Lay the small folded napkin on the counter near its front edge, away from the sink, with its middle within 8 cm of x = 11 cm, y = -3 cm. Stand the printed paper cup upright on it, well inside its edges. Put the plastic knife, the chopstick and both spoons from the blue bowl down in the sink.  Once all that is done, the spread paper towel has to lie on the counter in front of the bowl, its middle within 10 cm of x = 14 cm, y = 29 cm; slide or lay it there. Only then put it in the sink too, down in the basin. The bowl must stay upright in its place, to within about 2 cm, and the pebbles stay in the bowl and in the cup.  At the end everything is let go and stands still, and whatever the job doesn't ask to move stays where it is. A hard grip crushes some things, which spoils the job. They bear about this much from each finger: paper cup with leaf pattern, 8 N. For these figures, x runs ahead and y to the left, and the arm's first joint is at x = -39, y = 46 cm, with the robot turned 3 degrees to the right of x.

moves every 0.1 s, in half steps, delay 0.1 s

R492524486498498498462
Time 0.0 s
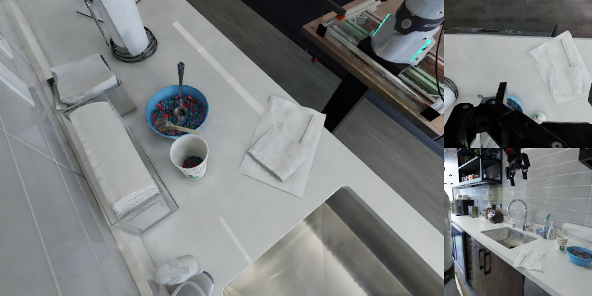C564 R574532357480596519554527420088e675478425

R485550469498498496462
R478572455496496496466
R481564457496496496475
R482568453496496494484
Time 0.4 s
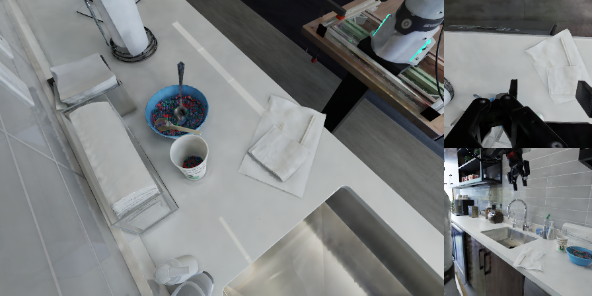C564 R572538355481596518555526421062e673477424

R484568449494498494493
R482576443492498494500
R488560452494498496500
R486564451494498496500
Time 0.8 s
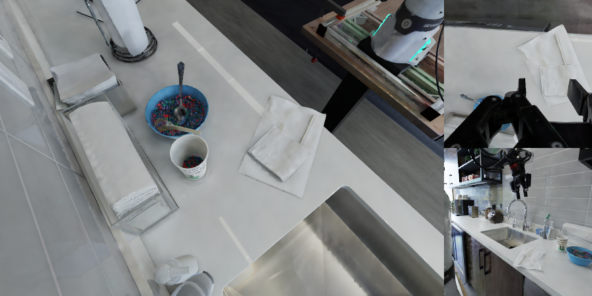C564 R568549349483597517558523422050e667475420

R486566447494498496500
R482574443492498496500
R488560452494498496500
R486564451494498494500
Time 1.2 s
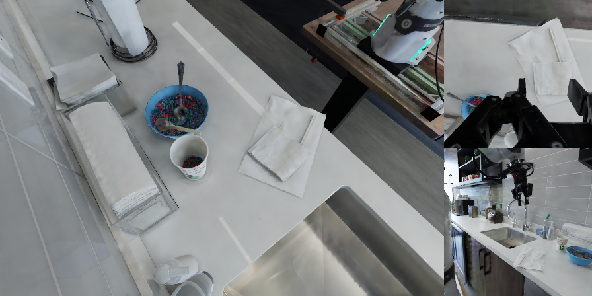C564 R565559343484598515560521423050e661473416

R484566447494498494500
R482574441492498494500
R488560452494498496500
R486564449494498494500
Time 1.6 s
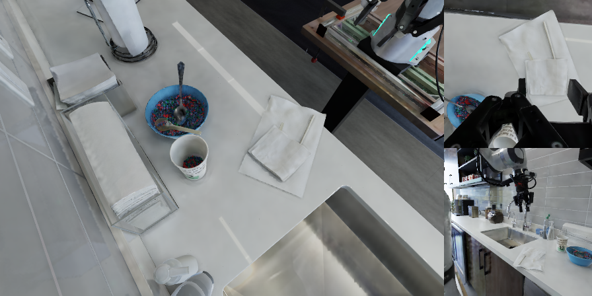C564 R562570337487598513562518424050e652472411

R484566447494498494500
R480572441492498494500
R484558449494500496500
R480560447494500496500
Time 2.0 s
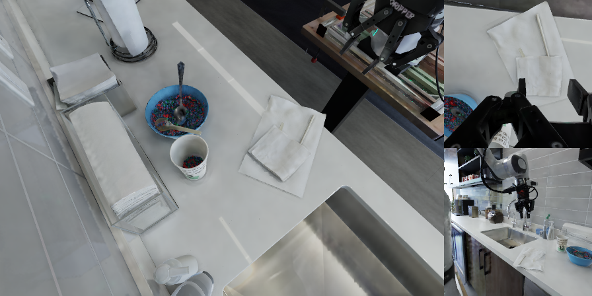C564 R560579332489599510564515425050e646471406

R476562443494498496500
R472568439494498496500
R476556447
R474560447496498496500
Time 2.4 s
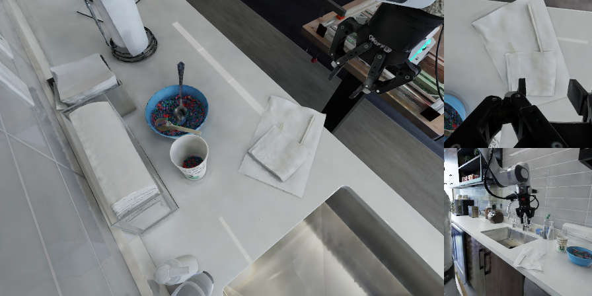C564 R558589326491599508565512425050e637472401

R470564445496496496500
R466570441496496498500
R470556451
R468560449498496498500
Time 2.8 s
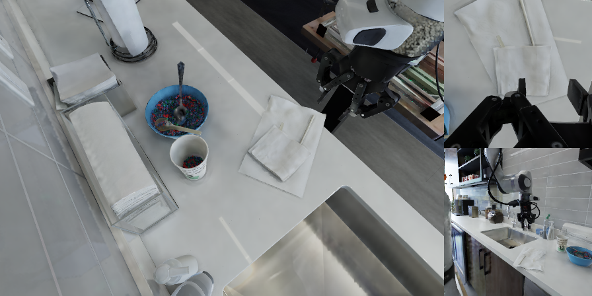C564 R555600319494600505567507426050e627475394

R466564445498496498500
R464572441498496498500
R470558449
R468564447498496498500
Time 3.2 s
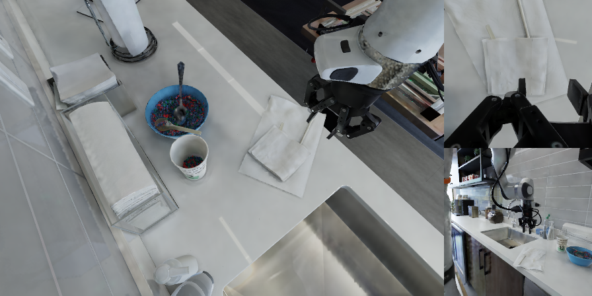C564 R552608314497600504568505427050e619479389

R466566445496496500500
R464570443496494500500
R468560451
R470554455498496500500
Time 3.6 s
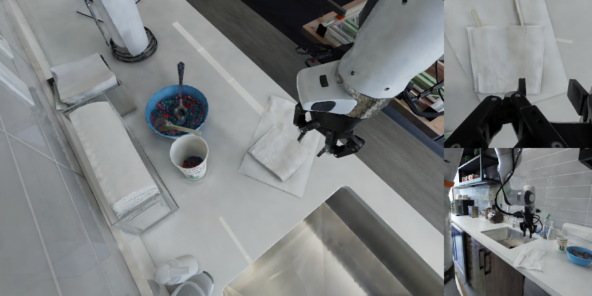C564 R549619308499600502570502428050e610485383

R469546459
R471538461498496500500
R473534465
R475528471
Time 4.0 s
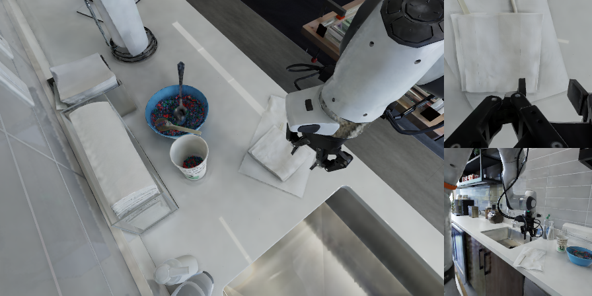C564 R547625304501600501570500428050e605489380

R477524475
R479520477500494504500
R479518479500494504500
R479516481500494504500
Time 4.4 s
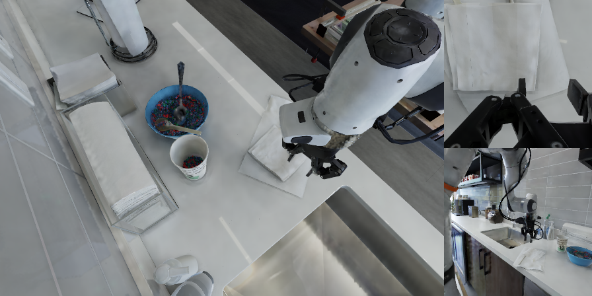C564 R546629301502600500570499429050e601493378

R479516481
R481512485
R480508487
R482504491
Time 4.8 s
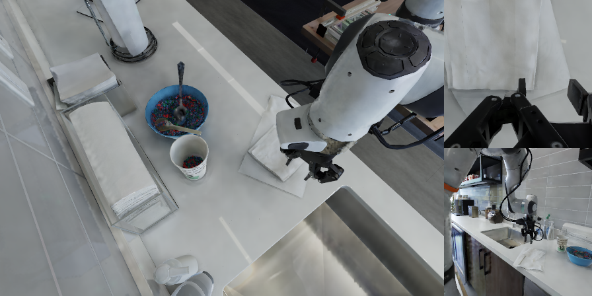C564 R545631300502600500570499429050e600494377

R482500491
R484500493
R484500493
R488500496
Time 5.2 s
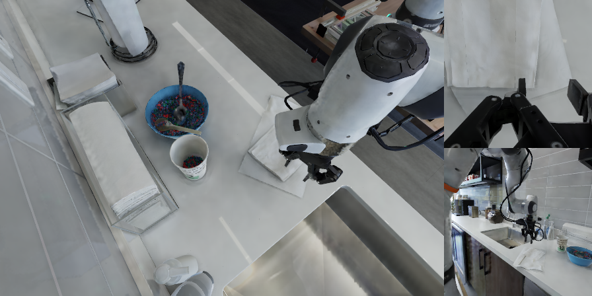C564 R545631299501600500571499430050e600495376

R492502496
R496502498
hold
hold
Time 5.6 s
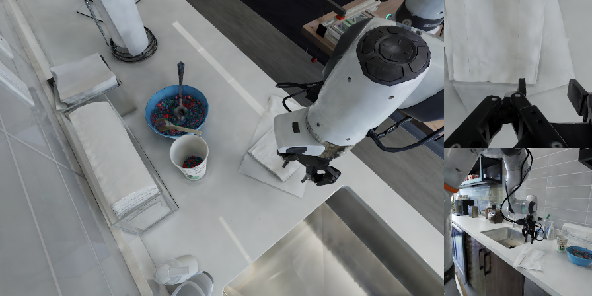C564 R543631299500600500572500431050e599496375

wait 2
R494520506500504498500
R488538510500506498500
R484552511500508500500
R488544508498506500500
R492540502
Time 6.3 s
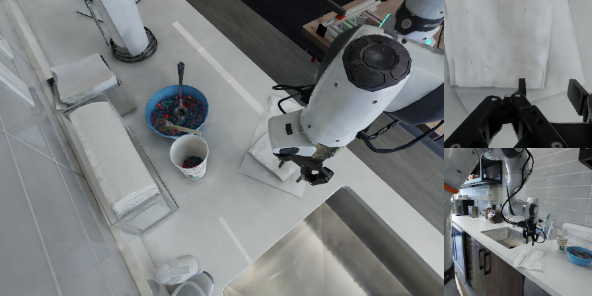C564 R542636300500600500571500430050e598498375

R496532498
R498526498
R498520498
R500518498
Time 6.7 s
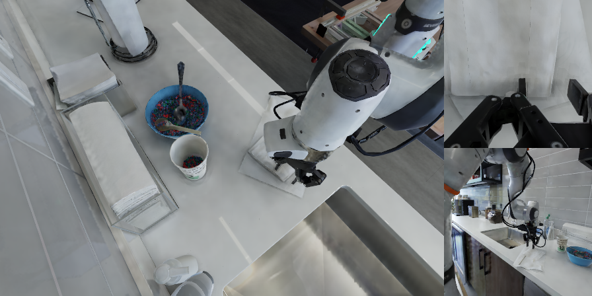C564 R541641301500600500571500429050e596501373

R500516498
R500516498
R500518498
R500520498
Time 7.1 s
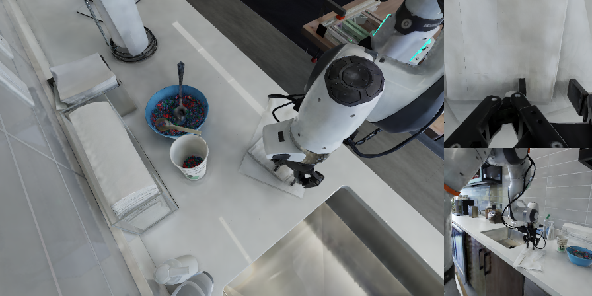C564 R541644301500600500571499430050e595502372

R500514498
R500510498
R500510498
R500508498
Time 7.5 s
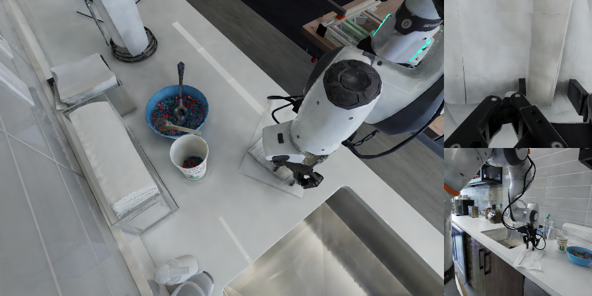C564 R541645301500600500571500430050e594503372

R500508498
R500508498
R500508498
R500508498
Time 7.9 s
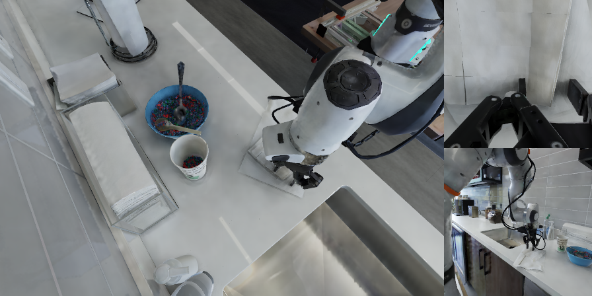C564 R541645301500600500570500429050e594503372

R500508498
R500508498
R500508498
R500508500
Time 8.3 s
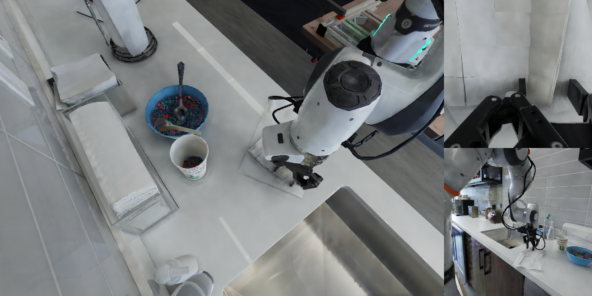C564 R541645301500600500570500428051e594503372

R502508500
R500508500
R500502500500500498460
R502494500500500498460
R504492498500500498460
